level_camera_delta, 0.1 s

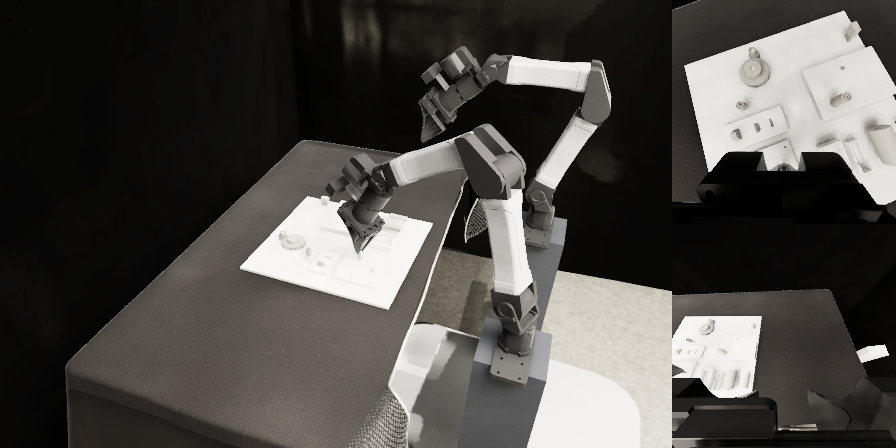R 257 601 1414, -67 68 28, 40 1 92, 74. L 60 773 1110, -36 87 33, 69 1 72, 10. Camera 819, 0 53 85, 100 0 0

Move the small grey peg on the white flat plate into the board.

R500500500500500500500 L503501496508500508490
